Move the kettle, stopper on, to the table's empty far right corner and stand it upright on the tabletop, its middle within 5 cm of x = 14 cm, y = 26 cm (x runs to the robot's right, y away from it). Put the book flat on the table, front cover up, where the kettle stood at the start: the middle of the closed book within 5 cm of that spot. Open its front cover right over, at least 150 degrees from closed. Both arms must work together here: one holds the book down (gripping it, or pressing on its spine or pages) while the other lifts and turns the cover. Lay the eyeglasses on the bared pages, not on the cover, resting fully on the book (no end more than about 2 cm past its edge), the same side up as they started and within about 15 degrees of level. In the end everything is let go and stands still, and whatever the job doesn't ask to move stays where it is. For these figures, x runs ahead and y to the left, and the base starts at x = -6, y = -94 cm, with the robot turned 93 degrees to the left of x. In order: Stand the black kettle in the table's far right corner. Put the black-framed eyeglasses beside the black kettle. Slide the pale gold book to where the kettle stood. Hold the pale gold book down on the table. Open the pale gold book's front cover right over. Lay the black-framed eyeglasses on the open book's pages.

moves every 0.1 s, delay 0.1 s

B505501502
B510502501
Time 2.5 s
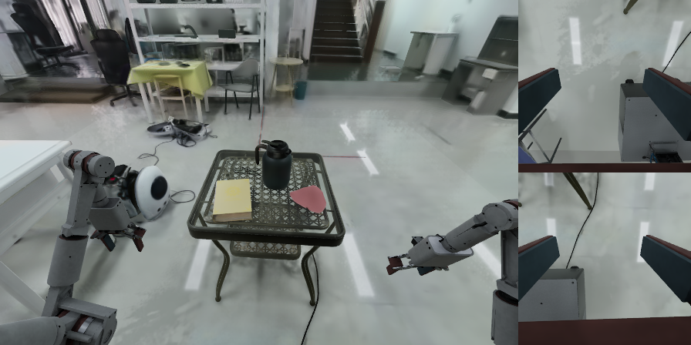C535 R598647344498597526600502500079e621643283 L398646359500600500600500499080e393633305 E500536

B514504501
B517505500
B518505500
B519505500
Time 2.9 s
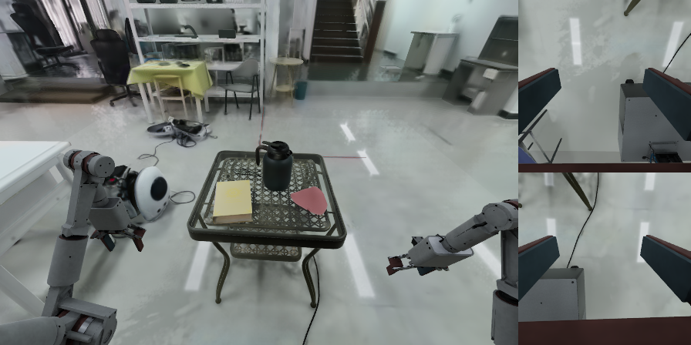C535 R595651340498597526600502498079e616646278 L396649360500600500600500496080e390636306 E500536

B519505500
B519505500
B519506500
B518506500
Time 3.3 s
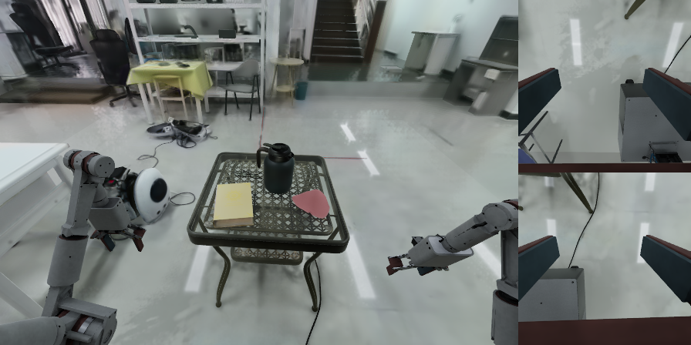C536 R602650337498597526600502500079e625646276 L403649352500600500600500499080e398635298 E500536

B518506500
B518505500
B518505500
B519505500
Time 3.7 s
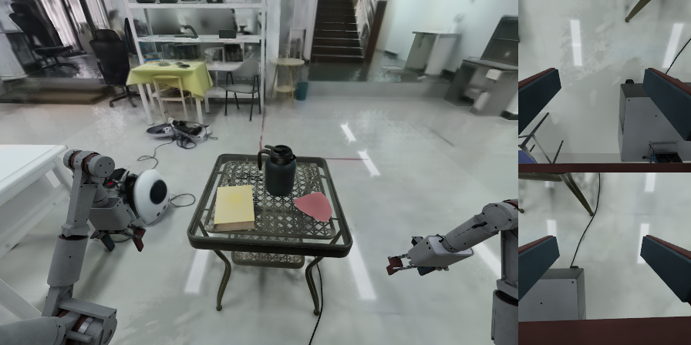C535 R599650340498597526600502500079e621646279 L399649357500600500600500498080e394635303 E500536

B519505500
B519505500
B519505500
B518506500
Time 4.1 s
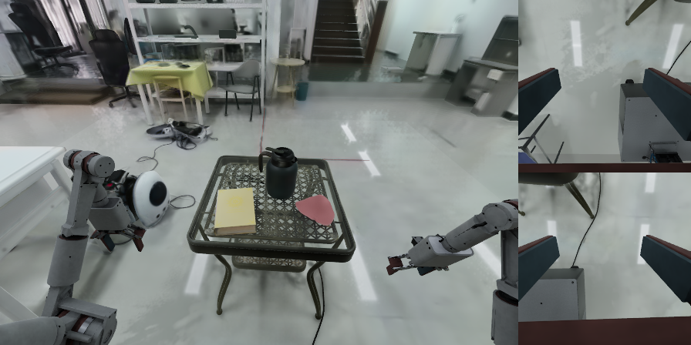C536 R599648337498597526600502499079e621644275 L400646354500600500600500498080e394633300 E500536

B518506500
B518506500
B518505500
B519505500
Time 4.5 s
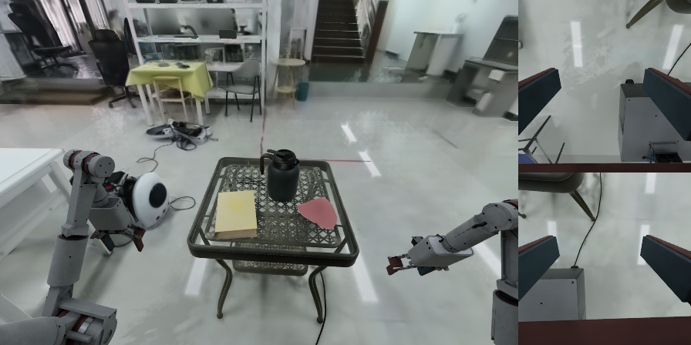C535 R601648337498597526600502499079e623644276 L401647354500600500600500498080e396634300 E500536

B519505500
B519505500
B519505500
B518505500
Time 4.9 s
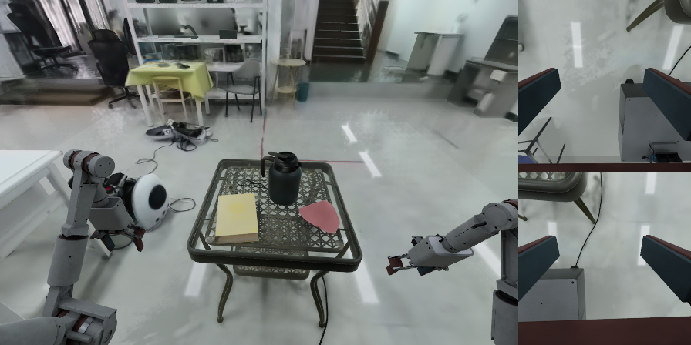C535 R598650338498597526600502500079e620645277 L398648355500600500600500498080e393635301 E500536

B518506500
B518506500
B518506500
B519505500
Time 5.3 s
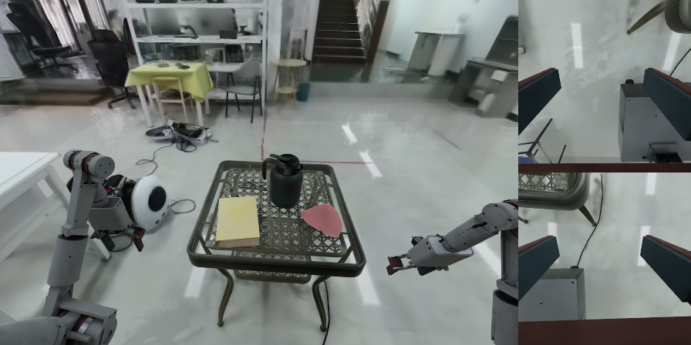C534 R597647342498597526600502499079e619642281 L397645359500600500600500498080e392632306 E500536

B519505500
B519505500
B519505500
B518505500
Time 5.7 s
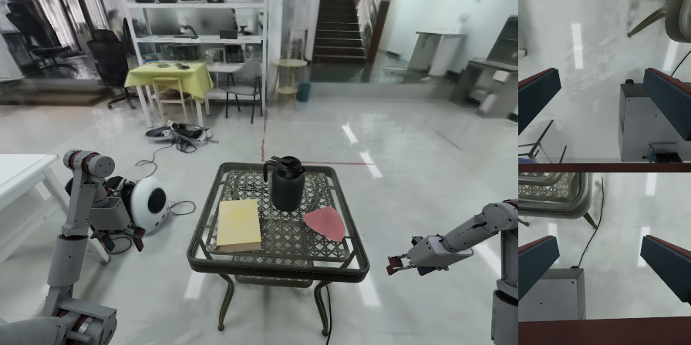C535 R601647338498597526600502500079e624642277 L402645354500600500600500498080e396632301 E500536

B518505500
B518506500
B518506500
B519506500
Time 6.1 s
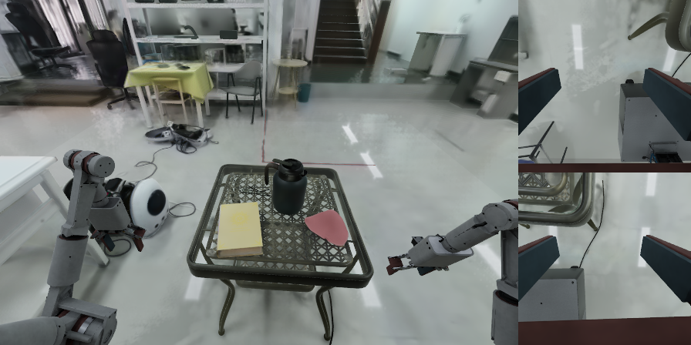C535 R600649338498597526600502500079e623644277 L401647354500600500600500499080e395634300 E500536

B519505500
B519505500
B518505500
B518505500
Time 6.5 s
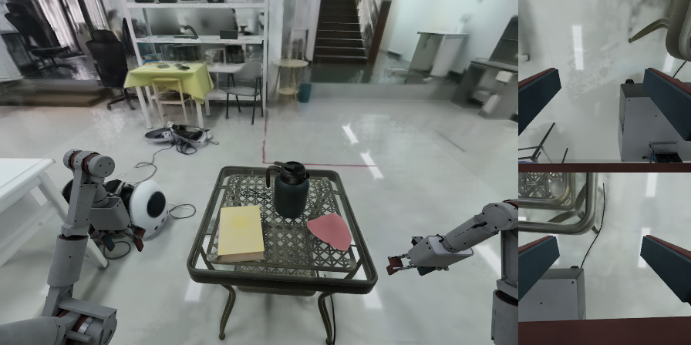C535 R599648339498597526600502500079e621643278 L399646355500600500600500499080e394633301 E500536

B518505500
B518505500
B519506500
B519506500
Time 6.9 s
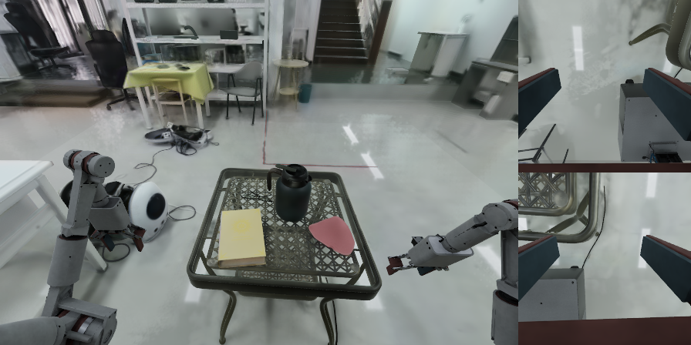C536 R602647338498597526600502499079e623642276 L403645357500600500600500497080e397632303 E500536

B519506500
B519505500
B518505500
B518505500
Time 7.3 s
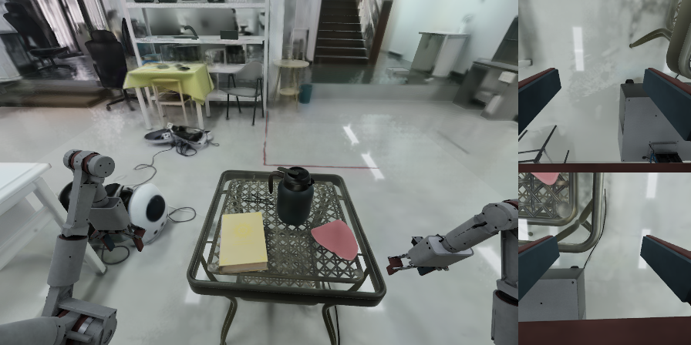C536 R601650336498597526600502500079e623645275 L401648352500600500600500498080e396635299 E500536

B518505500
B518505500
B519506500
B519506500
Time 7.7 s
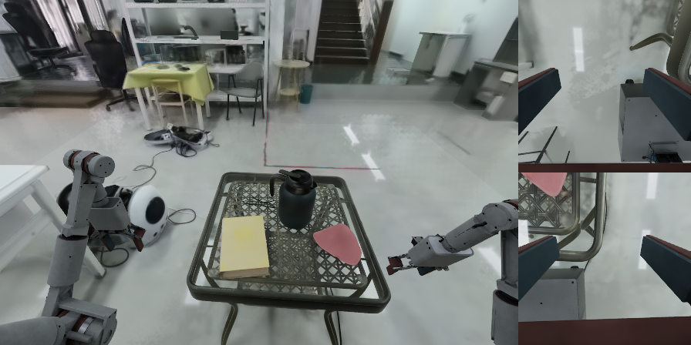C536 R602650339498597526600502501079e624646278 L402649353500600500600500499080e397635299 E500536

B519506500
B519505500
B518505500
B518505500
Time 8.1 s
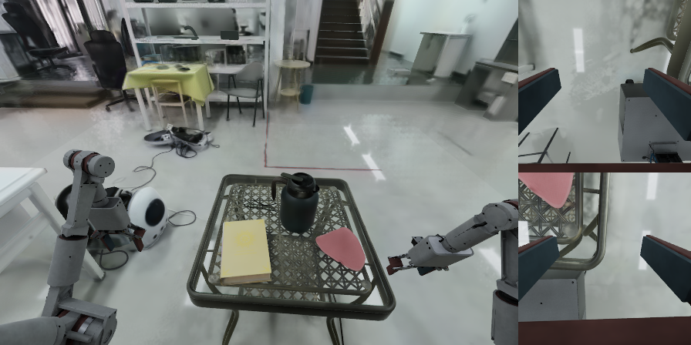C535 R602647338498597526600502500079e625643276 L402646353500600500600500499080e397633299 E500536

B518505500
B518505500
B519505500
B519506500
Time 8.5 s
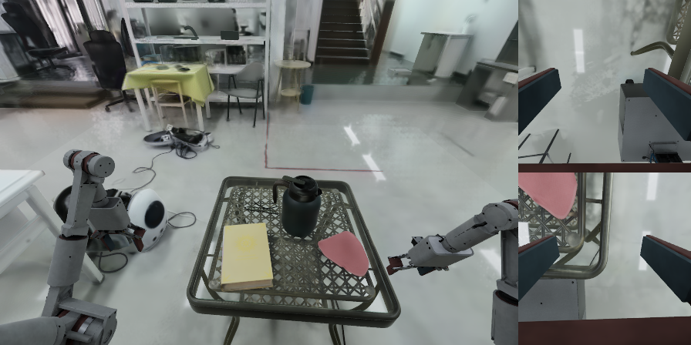C535 R601648337498597526600502498079e622644275 L402647356500600500600500497080e395633302 E500536

B519506500
B519506500
B518505500
B518505500
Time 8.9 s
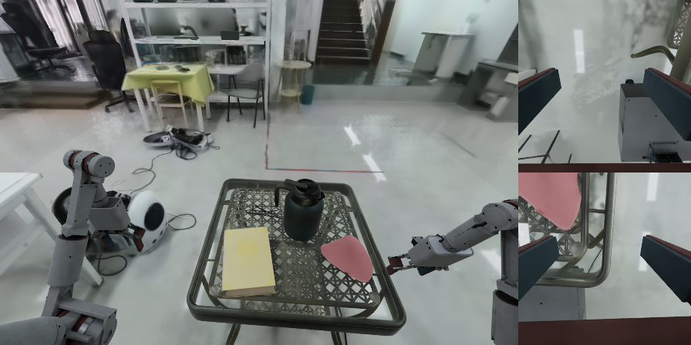C536 R600646338498597526600502500079e623642277 L401645354500600500600500499080e396632300 E500536

B518505501
B518505500
B519505500
B519505500
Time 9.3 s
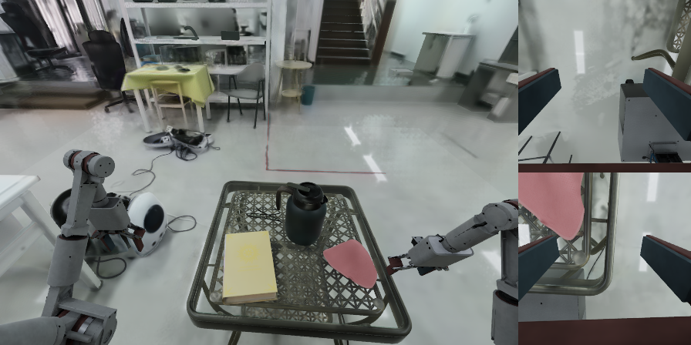C535 R604646341498597526600502500079e626641280 L404644357500600500600500499080e399631303 E500536

B519506500
B519506500
B518506500
B518505500
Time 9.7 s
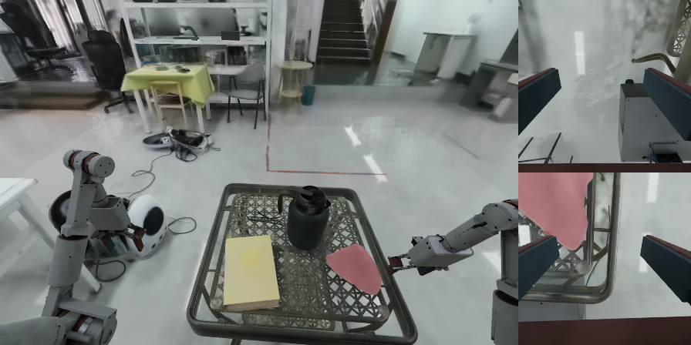C536 R599649337498597526600502500079e622645276 L400648353500600500600500499080e395634299 E500536

B518505500
B518505500
B519505500
B519505500
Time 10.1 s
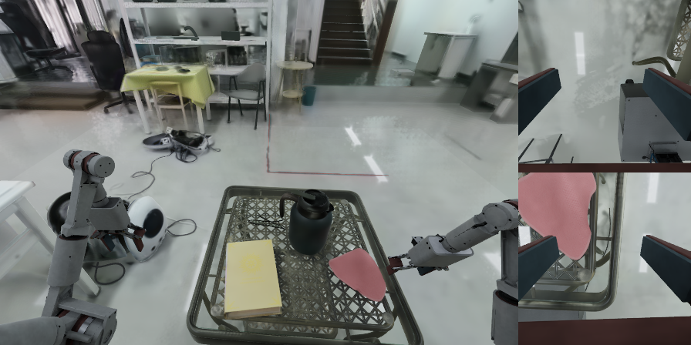C535 R602650337498597526600502499079e625646275 L403649354500600500600500498080e398635300 E500536

B519505500
B518506500
B518506500
B518506500
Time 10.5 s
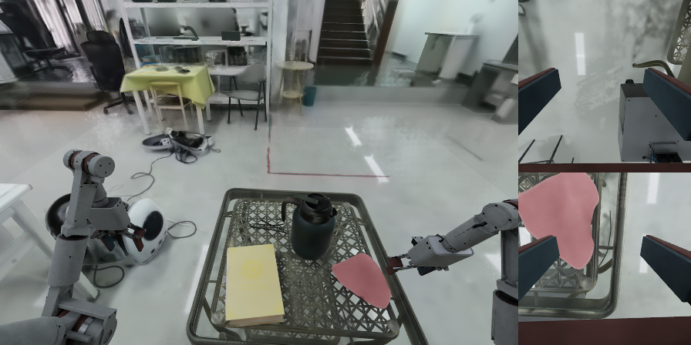C535 R598648338498597526600502499079e620643276 L399646357500600500600500497080e393633303 E500536

B518505500
B519505500
B519505500
B519505500
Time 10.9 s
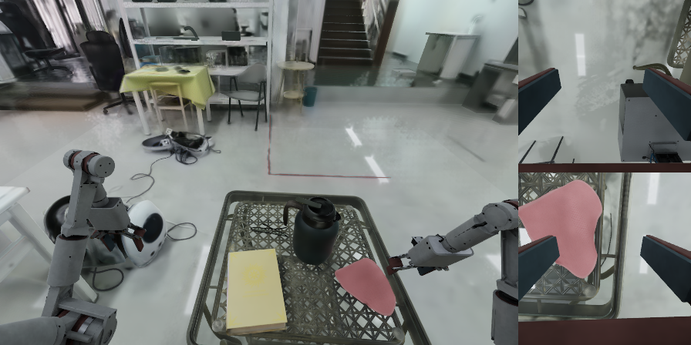C535 R605650338498597526600502500079e627646276 L406649354500600500600500498080e400636300 E500536

B519505500
B518505500
B518506500
B518506500
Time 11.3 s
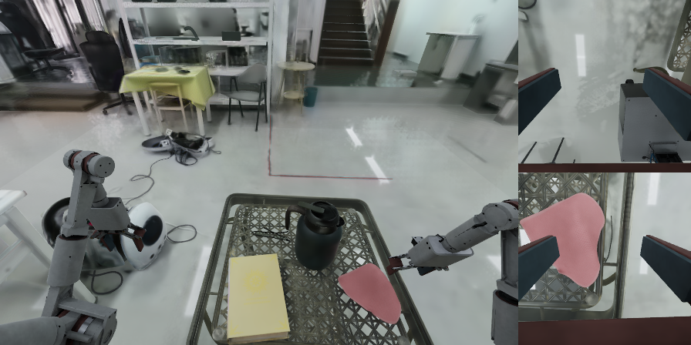C535 R601649337498597526600502500079e623645276 L402648354500600500600500498080e396635300 E500536

B514504500
B509503500
hold
hold
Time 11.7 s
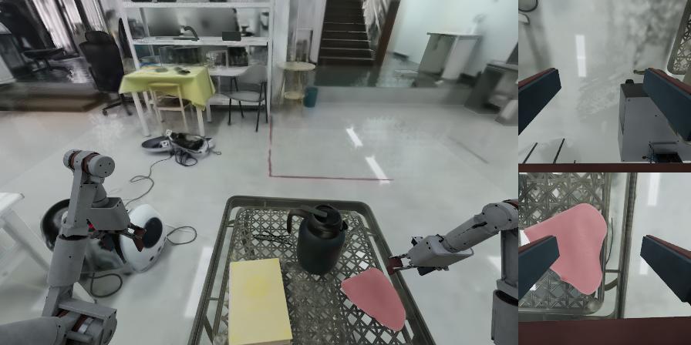C535 R604651339498597526600502500079e627647278 L405650354500600500600500499080e400636300 E500537

hold
hold
E500597
E500597
E500550
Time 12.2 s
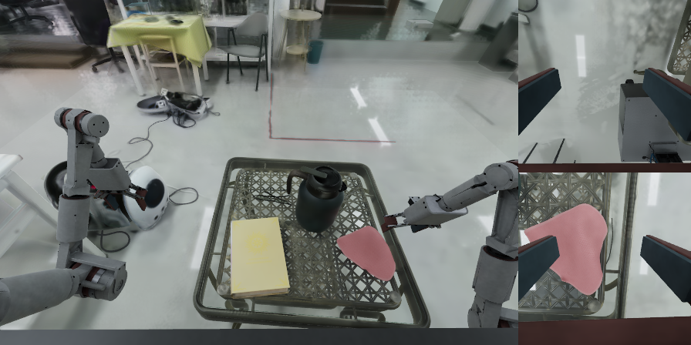C545 R604649337498597526600502500079e627644276 L405647352500600500600500499080e400634298 E500546

E500510
hold
hold
R500493500e500493500 L500493500e500493500
R500486500e500486500 L500486500e500486500
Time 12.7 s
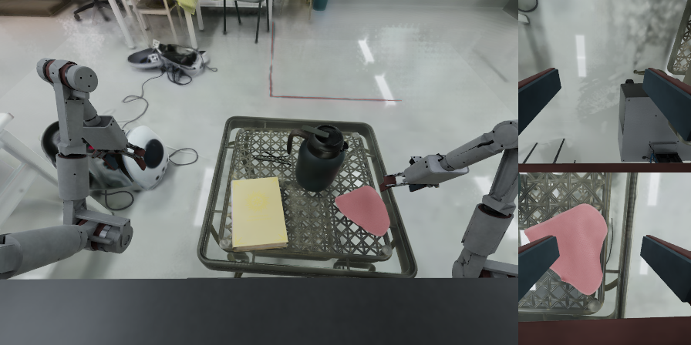C555 R601640336498597526600502500079e624636275 L402639352500600500600500498080e397625298 E500555

R500484501e499482495 L500484501e500482497
R500482500e499480495 L500482500e500480497
R500482500e500481498 L500482499e500481499
R500483501e499481494 L500483501e501481496
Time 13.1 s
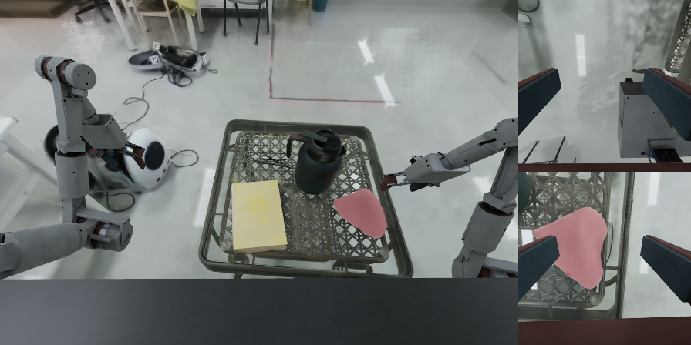C555 R604644336498597526600503500079e627640276 L405643351500600500600500499080e400630298 E500555

R500482499e499479494 L500482500e501479496
R500482499e499481497 L500482499e500481498
R500482500e500482499 L500482500e500482500
R500483501e499481495 L500483501e500481497
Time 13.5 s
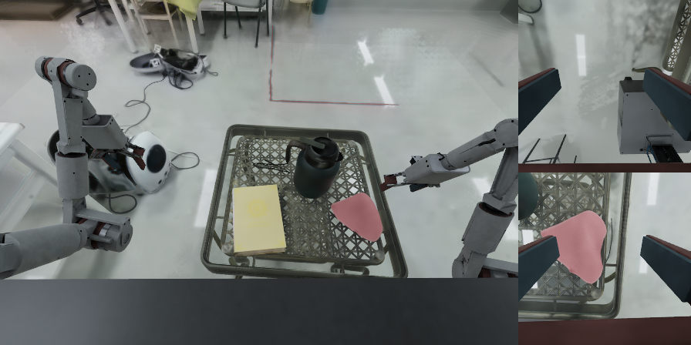C555 R603641335498597526600502500079e625637275 L404640351500600500600500498080e398627298 E500555

R500482500e499480495 L500482500e500480497
R500482500e500481498 L500482500e500481499
R500483501e499481494 L500483501e500481496
R500482499e499480494 L500482500e501479496
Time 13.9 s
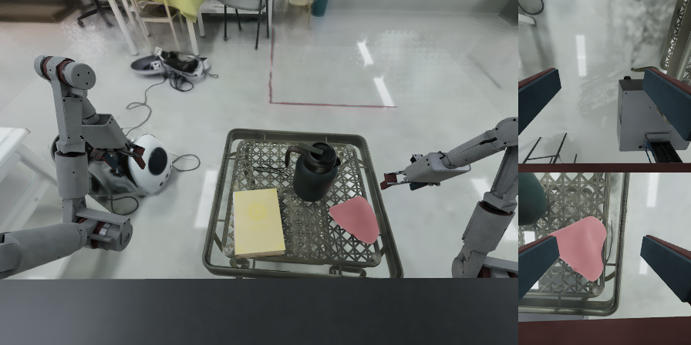C555 R598641339498596526600503499079e620638279 L399640355501600500600499498080e393627302 E500555

R500482499e499481497 L500483499e500481498
R500483500e500482499 L500482499e500482499
R500483501e499481495 L500483501e501481497
R500482499e499480495 L500482500e500479497
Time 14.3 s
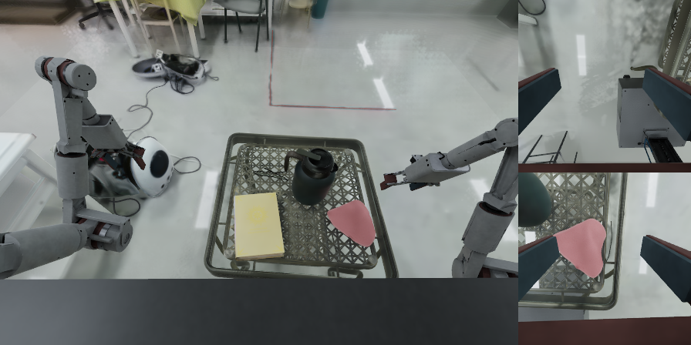C555 R598642336498597526600502499079e621638275 L399640352500600500600500498080e393628299 E500555

R500484500e500483498 L500484500e500483499
R500491500e500491500 L500491500e500491500
R500497501e499496497 L500497500e500496498
Re499497495 Le500497497
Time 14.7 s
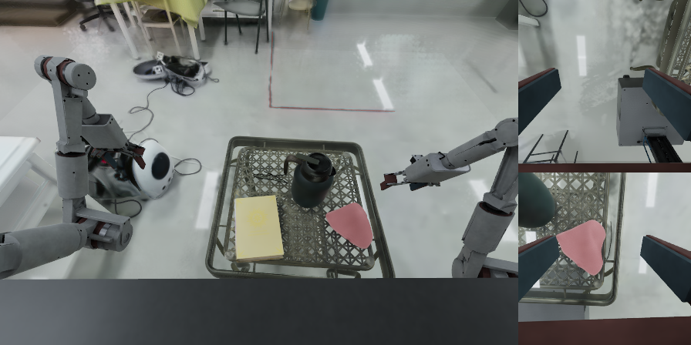C555 R599643338498597526600502500079e622639278 L400642354500600500600500498080e395629301 E500555

Re499497494 Le500497497
Re499497494 Le501497497
Re499497495
Re499497495
Re499497495
Re499497495
R496499504499498499500 L503502499499497499500
R493499509498496499500 L507504497499495499500
R485497519497492498500 L516508493498490498500
R477496528495489497500 L523513490497484497500
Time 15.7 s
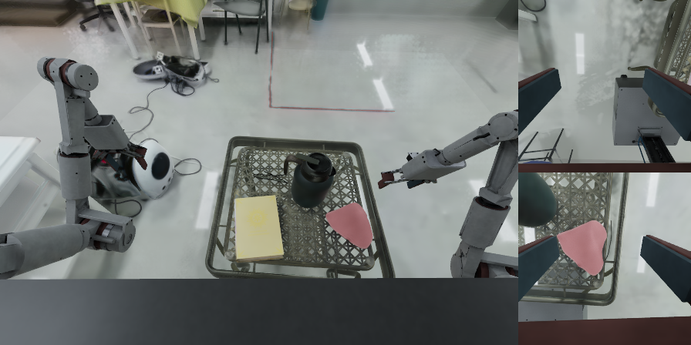C555 R597643341498597523600501504079e621638282 L402643353502600499600498505080e398630300 E500555

R471495535494486496500 L530516488496481495500
R468494540493484495500 L534519486495478494500
R465494538493484495500 L535519485495477494500
R463495536493484495500 L535519485495478495500
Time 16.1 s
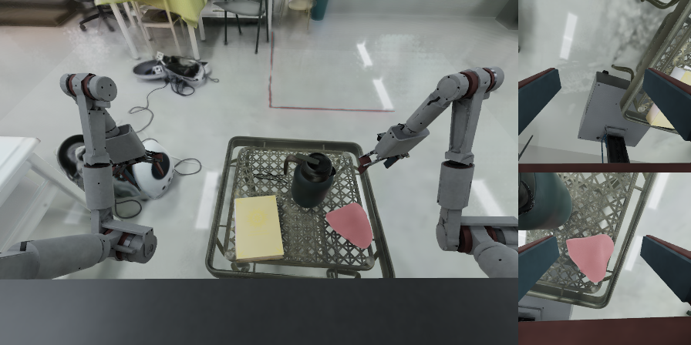C555 R584642356500599513596496526079e613629299 L415651347510599495593493537080e412634294 E500555

R460496532492483495500 L536519485495478495500
R457496528492483495500 L535519485495477494500
R455497523493483495500 L535519485495477494500e524508475
R454497519492483495500 L535519485494477494500e518509473
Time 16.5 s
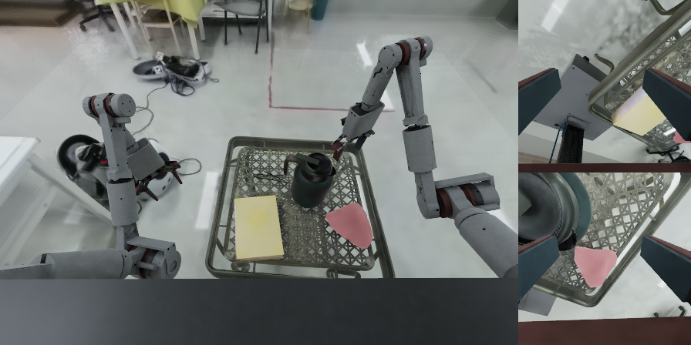C555 R567641369506600502586494551079e600617314 L430659342520598493572490569080e428638285 E500555

R451498514492483495500 L533520484494478495500
R450499510493483495500e450473515 L534520484495478495500
R450500509492483495500e446472511 L535519485495477494500e519507466
R447500507492483495500 L535519484495477494500e503512465
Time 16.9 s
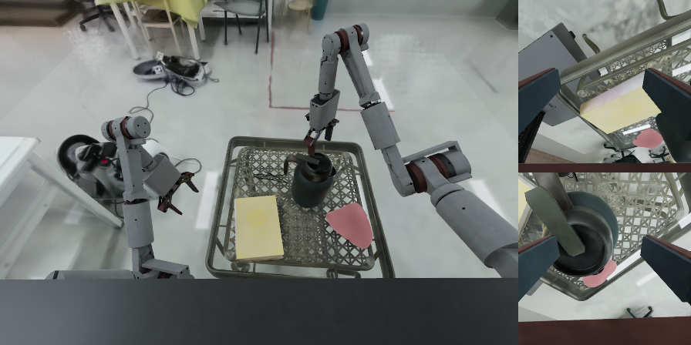C555 R546642375514599492569496572079e581605321 L445668336531595495542492591080e439641272 E500555

R453499506493485495500 L533520484495478496500
R458499504494486496500 L533520484495478495500
R464500498495490500500 L530517485496481495500e496510465
R473501495495493500500e454474481 L524515486496484496500e493499464
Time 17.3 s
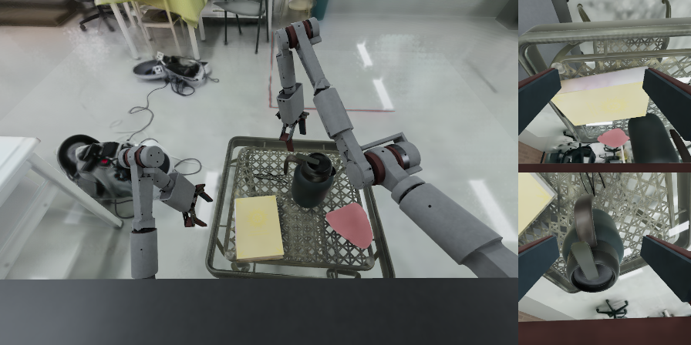C555 R530641380524596489552497585079e553594319 L459676330539592501506496600080e441645256 E500555

R484500495497497501500 L516511491497489498500
R495497498 L509505492497494499500
Re502492501 L505502497499497499500e488497492
Re502492501 Le485498496
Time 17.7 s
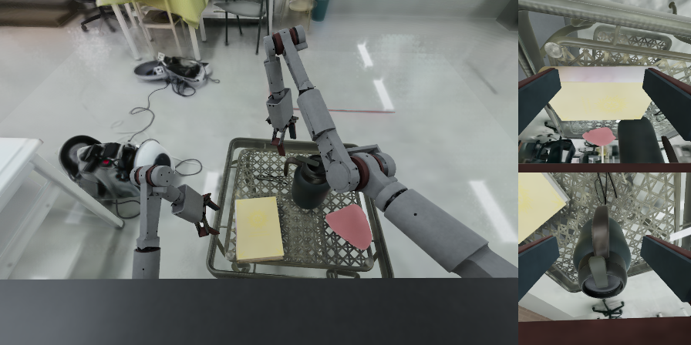C554 R523645379523596486549501587079e541591316 L465683330542591503493500600080e438648249 E500555

R501498500 L498500498
hold
hold
hold
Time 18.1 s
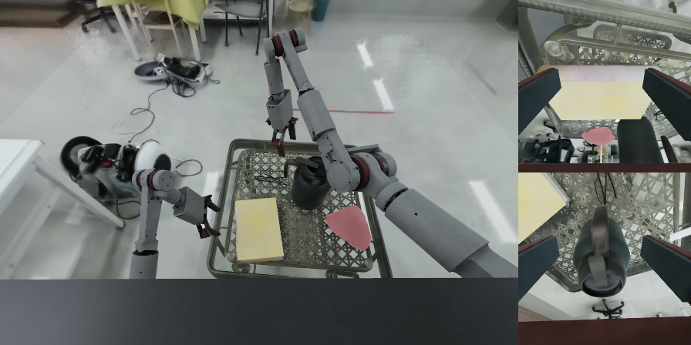C555 R529647375523596486549501587079e548592311 L471685324542591504492500600080e441649243 E500555

hold
R502506499500501500483
R504513498500501500483
R508526495500501500488
R512537493
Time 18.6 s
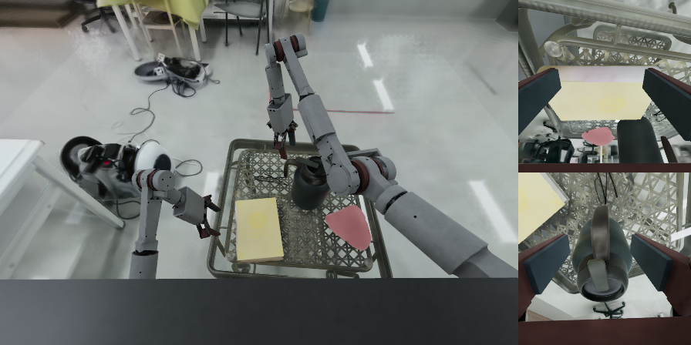C555 R530651374523596486550501587062e549596310 L471685324542591504491500600080e441649243 E500555

R512540493e514527493
R510540493e515524494
R510528496
R506518496
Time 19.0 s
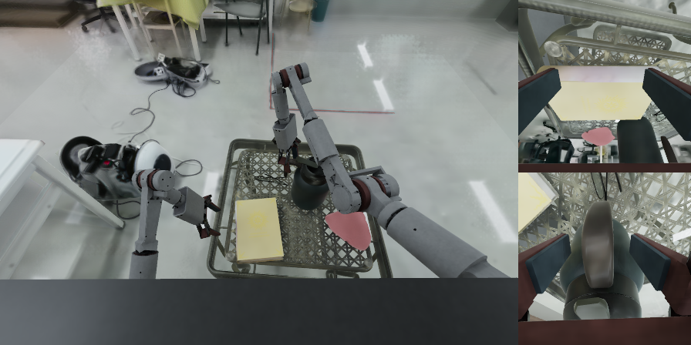C555 R535668372523596486550501587061e553606307 L471685324542591504491500600080e441649243 E500555

R502508498
hold
hold
hold
